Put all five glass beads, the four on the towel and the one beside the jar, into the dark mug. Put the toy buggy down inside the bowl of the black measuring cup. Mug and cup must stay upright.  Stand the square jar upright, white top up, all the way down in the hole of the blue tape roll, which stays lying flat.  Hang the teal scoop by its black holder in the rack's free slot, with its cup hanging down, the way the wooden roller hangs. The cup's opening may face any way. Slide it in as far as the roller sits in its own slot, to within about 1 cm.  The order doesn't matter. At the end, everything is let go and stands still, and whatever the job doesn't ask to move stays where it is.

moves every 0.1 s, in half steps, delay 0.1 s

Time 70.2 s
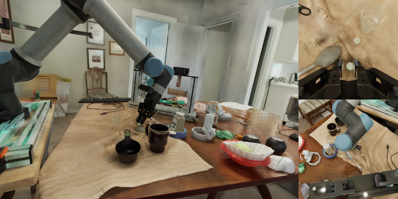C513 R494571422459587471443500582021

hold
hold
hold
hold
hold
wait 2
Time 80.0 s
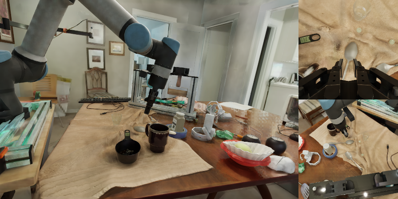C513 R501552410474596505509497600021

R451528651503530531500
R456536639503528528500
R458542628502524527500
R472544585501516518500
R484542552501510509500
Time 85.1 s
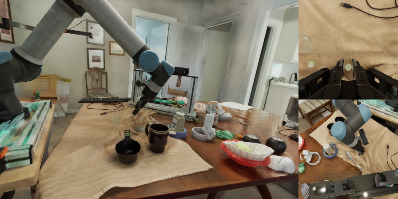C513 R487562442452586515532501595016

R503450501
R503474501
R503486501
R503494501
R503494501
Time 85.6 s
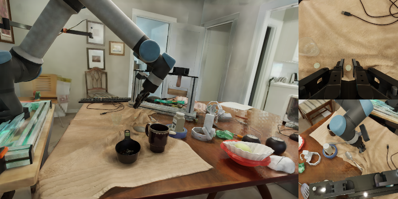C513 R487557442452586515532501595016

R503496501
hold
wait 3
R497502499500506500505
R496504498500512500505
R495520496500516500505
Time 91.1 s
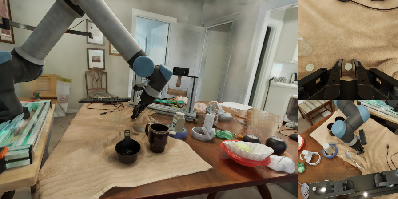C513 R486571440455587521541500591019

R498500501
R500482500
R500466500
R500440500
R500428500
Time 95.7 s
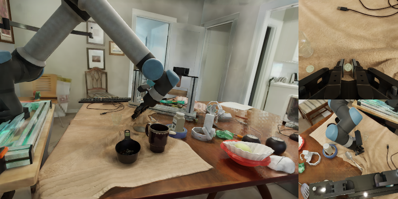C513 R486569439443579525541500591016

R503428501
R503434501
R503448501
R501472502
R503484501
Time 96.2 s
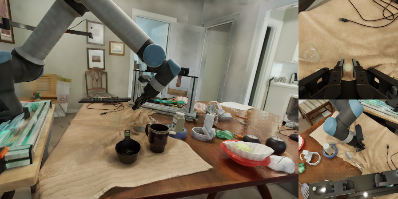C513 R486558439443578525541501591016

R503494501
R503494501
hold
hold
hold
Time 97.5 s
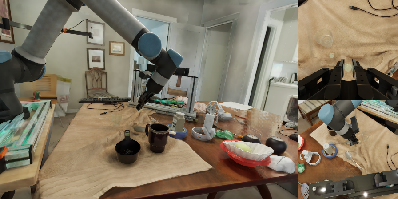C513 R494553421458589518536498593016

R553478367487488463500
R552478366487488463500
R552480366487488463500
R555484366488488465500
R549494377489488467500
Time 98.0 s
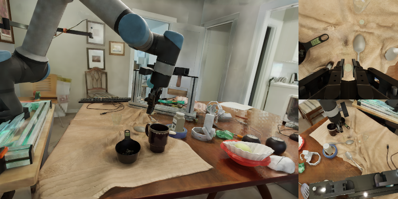C513 R506548394482598507528498596016

R545500389491490470500
R527514425493492481500
R515522451495496489500
R502522480
R498514489
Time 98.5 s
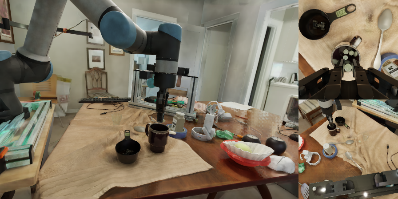C513 R514548375500600500522500598016

R496508498
R497508499
R497506499
R497506499
hold
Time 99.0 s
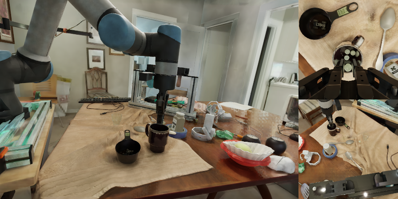C513 R514550375500600500522500598016

hold
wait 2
R500514500
R500530500
R500542500
R500542500
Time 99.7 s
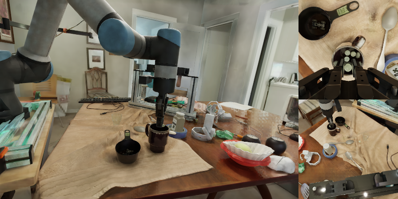C513 R514554375500600500522500598016

R500536500
R498530501
R498516501
R500506500
hold
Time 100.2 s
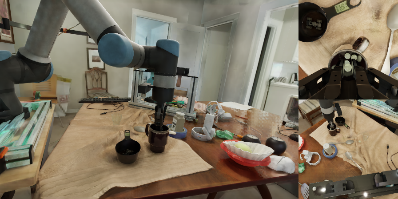C513 R514560375500600500522500598016

hold
R500500500500500500505
R500498500500500500505
R500498500500500500505
hold
hold
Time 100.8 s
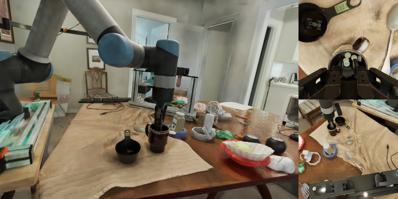C513 R514560375500600500522500598021

hold
hold
hold
hold
R502474499
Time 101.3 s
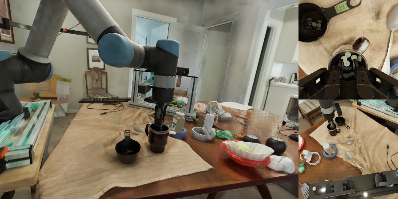C513 R514560375500600500522500598021

R502448499
R491430512499498503500
R481430526501496506500
R452458567502490520500
R431484598504488530500
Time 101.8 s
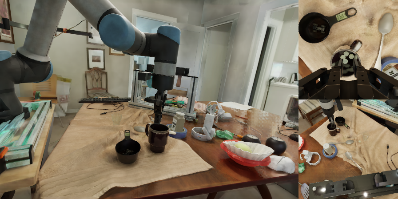C513 R511549378496600501520500598021

R413518623505484539500
R413528623505484539500
R413544623503484540500
R412550621502486538500
R416558609503488536500
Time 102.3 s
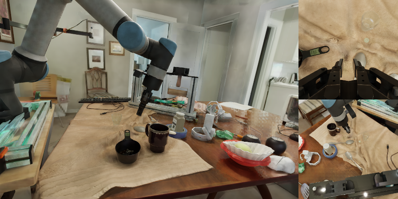C513 R492553404467594502507501600021

R423562596504490530500
R447558563502494520500
R464552538500496512500
R482532513
R490516506
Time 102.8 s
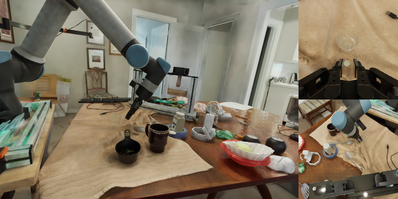C513 R479565420451587500500500600021

R497504502
R497504502
R497504502
R497504502
R498504501
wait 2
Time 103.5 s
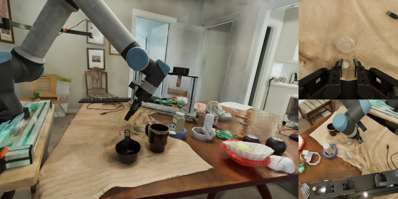C513 R478566420450587500500500600021

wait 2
R495516499
R489532497500502500500
R489536497
R493528500
R498516504
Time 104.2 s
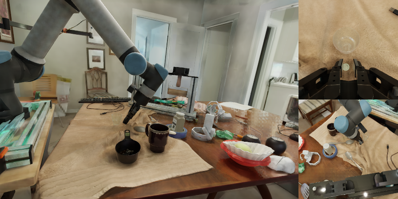C513 R477571420450587501501500600021

R500508507
R500502512
R501502513
R501502509
R502500503
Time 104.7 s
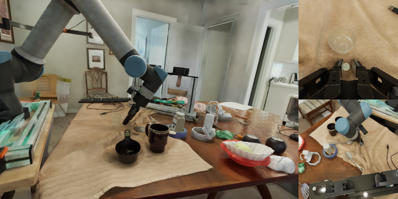C513 R476572422450587501501500600021

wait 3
R502500499
R501500497
R500500496
R499500494
R498500492
R499498494
R500500500
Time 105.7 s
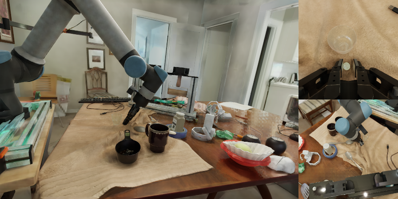C513 R476573422450587501502500600021

hold
hold
hold
R501498497500500500495
R501498497500500500495
R499498498500500500495
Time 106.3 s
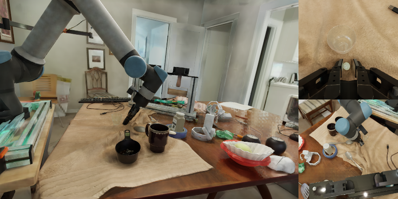C513 R476573422450587501502500600019

R500498496
R501482495
R502466496
R509440495
R517428497
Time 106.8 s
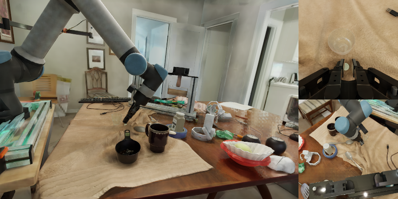C513 R476568422450586501502500600016

R519436496
R515452498
R508476498
R506486499
R503494498
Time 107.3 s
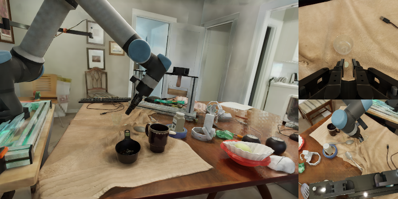C513 R479559422450586501502500600016

R503496498
R503496498
R502496499
R502496499
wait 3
R500500500495510499505
R500500500488518496505
R502498499475536494505
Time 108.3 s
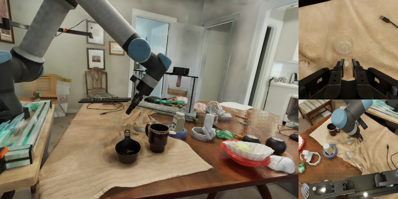C513 R479559422451587501505502600019

R501498502467546492500
R501498502463556492500
R499500503463556490500
R501500502463556490500
R499500503462556491500
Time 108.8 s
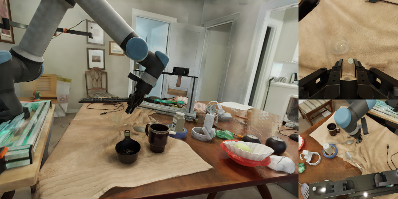C513 R480558421457590495546527585021

R499500503463556492500
R498500501462556491500
R499500503463556490500
R499500503462556491500
R499500503462556491500
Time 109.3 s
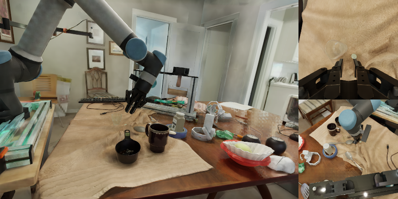C513 R480558421459590487576541551021

R499502503462556491500
R499504503463556490500
R499504503464556491500
R498504501463556492500
R498506501463556492500
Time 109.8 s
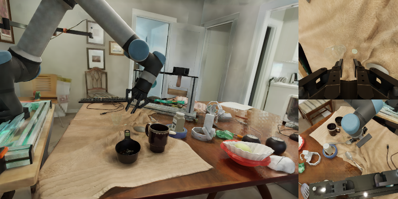C513 R481557421458588479591542495021

R498508501462556491500
R499508503462556491500
R497508502462556491500
R497508502463556492500
R497512502463556492500
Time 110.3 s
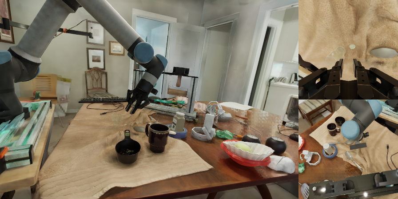C513 R480558421454585472582528450021

R497512502463556492500
R496516500464552491500
R493518500467548492500
R493524500476534496500
R493526500483524499500
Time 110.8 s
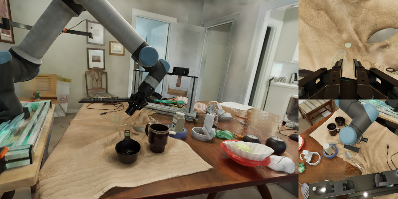C513 R480560421448580470555505417021

R496520500493510500500
R496512500496506500500
R498506501
R498504501
R498504501
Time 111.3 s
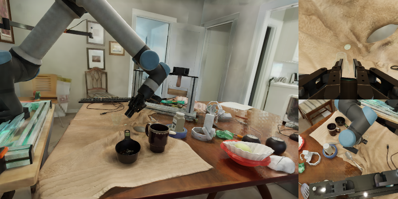C513 R479562421446579470549500413021

R497506499
R498504501
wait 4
R492520498500490500500
R486540497502480499500
R486544497502480499500
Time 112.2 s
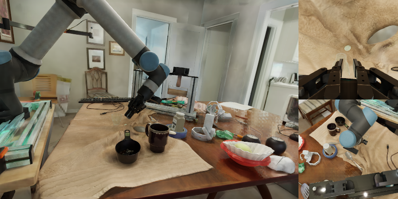C513 R478565420447579468552500414021

R492534498500486500500
R497518499
R497508499
hold
hold
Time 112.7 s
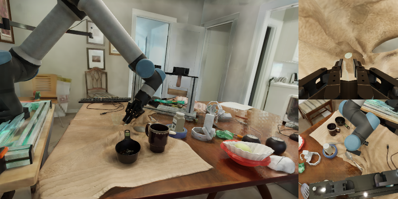C513 R477571420450579464558500419021

R500500500
R501502502
R500504500
R500504500
R500504500
R500504500
R500506500
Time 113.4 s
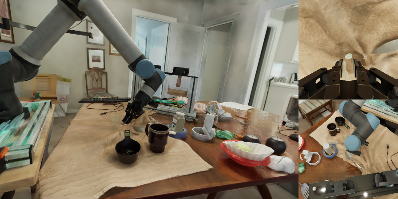C513 R477571420450579464558500419021

R500506500
R500506500
R500506500
R500506500
R500500500
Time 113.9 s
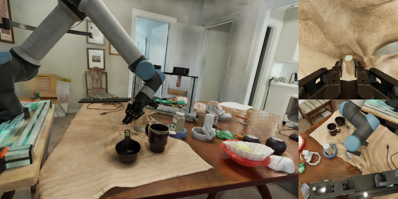C513 R477572420450579464558500419021

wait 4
R501498502500500500495
R501498502500500500495
R500498500500500500495
hold
R503482501
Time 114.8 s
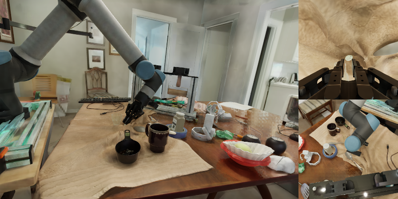C513 R477572420450579464558500419016

R504466502
R511442507
R516430511
R519438512
R513454511
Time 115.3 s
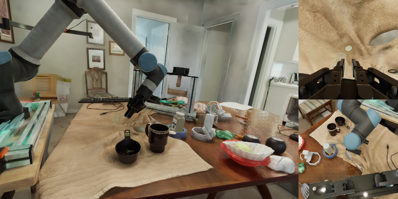C513 R479561422449578464559500419016

R506478506
R502488503
R501496502
R501494502
R501494502
hold
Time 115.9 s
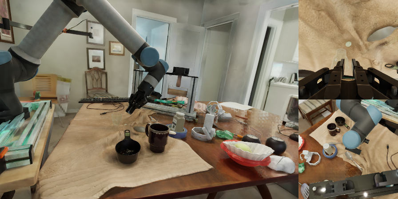C513 R480558422450578464559500419016

hold
hold
R502504499500506500505
R502508499500512500505
R499526494500518500505
R493540492500518500500
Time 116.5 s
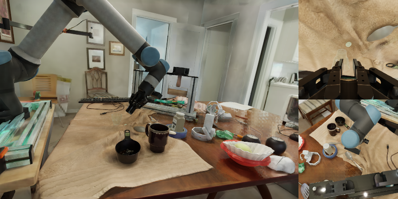C513 R480559422448579467553500416021

R489546490500512500500
R489540493
R491524494
R495514496
R497508495
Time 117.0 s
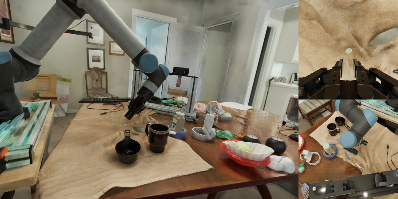C513 R479565421447579470549500413021

R497506495
R498506497
R496506498
R496506498
R499502498
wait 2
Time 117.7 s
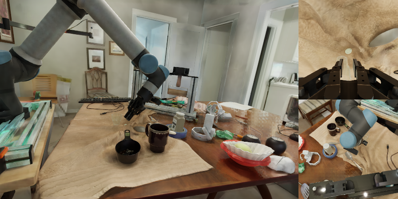C513 R479566421446579470549500413021

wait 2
R493516497
R490530495
R490532495
R495524499
R497512499
R498506501
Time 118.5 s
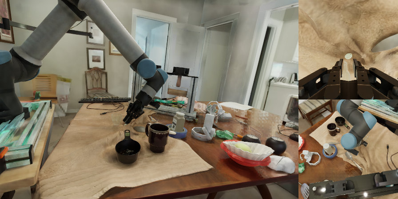C513 R477571420446579470549500413021

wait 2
R498502501501498502500
R498504501
R498504501
R500504500
R501504502
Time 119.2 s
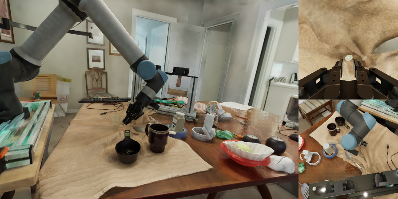C513 R477572420446578470549500413021

R501506502
R500500500
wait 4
R500498500500500500495
R500498500500500500495
R500498500500500500495
hold
R504482502
R504466502
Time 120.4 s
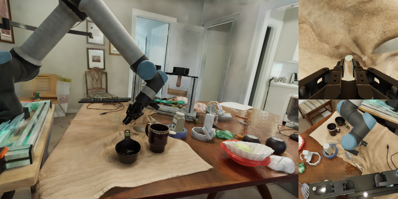C513 R477572420446578470549500413016

R511442507
R518430510
R521436511
R515452510
R509476506
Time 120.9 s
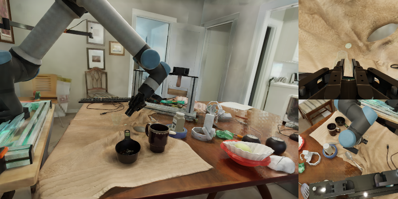C513 R479561421445578469550501413016

R506486506
R502494503
R502494503
R502496503
R502496503
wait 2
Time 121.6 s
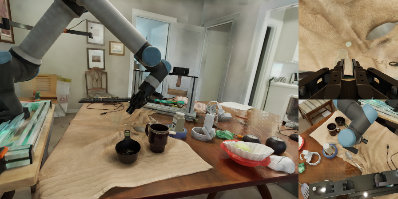C513 R480558422446578470549500413016

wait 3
R500502500500490500505
R500504500500482500505
R497518499500472500505
R493532497500468500500
R489542493500474500500
R487546489500486500500
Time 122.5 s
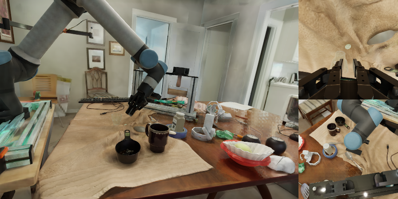C513 R480562422452579461563500422021

R489532493
R492518495
R496506498
R496506498
R496506498
R498504497
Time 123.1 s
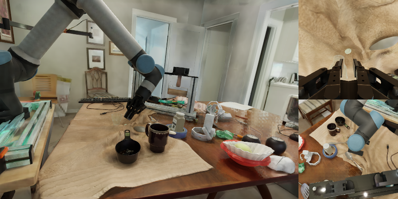C513 R479566421454579460566500424021

R499502498
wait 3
R493516497
R489530493501498502500
R489534493
R495526496
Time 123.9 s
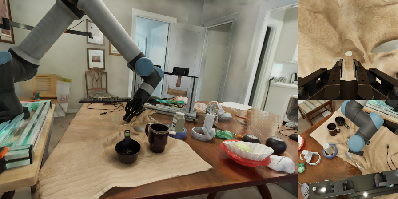C513 R477569421454579459566500425021

R499514498
R502506499
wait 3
R502502499
R502504499
R502504499
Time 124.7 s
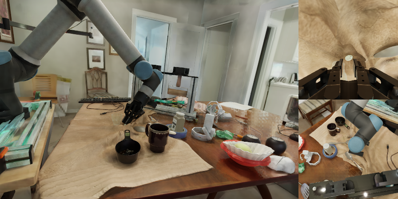C513 R477572420454579459566501425021

R500504500
R500500500
hold
R500498500
R501496502
R501494502
R501496502
R501496502
R501496502500500500495
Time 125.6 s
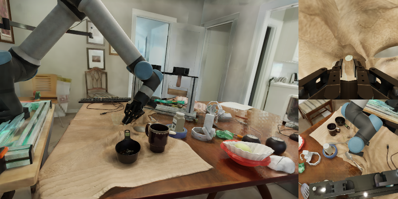C513 R477572420453578459567501425021

R501496502500500500495
R501496502500500500495
R501496502
R504480502
R505466504
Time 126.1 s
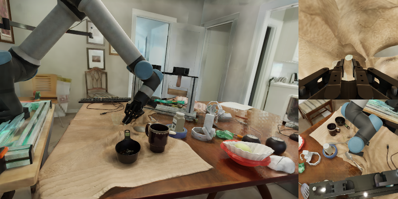C513 R477571420453578459567501425016

R511444510
R515432514
R515440514
R511456510
R506480506
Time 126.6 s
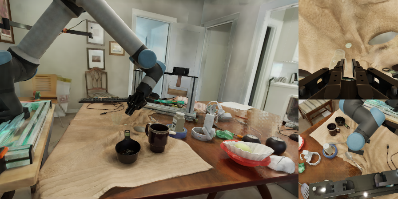C513 R479560422453578459567501426016

R502488503
R501498502
hold
hold
hold
hold
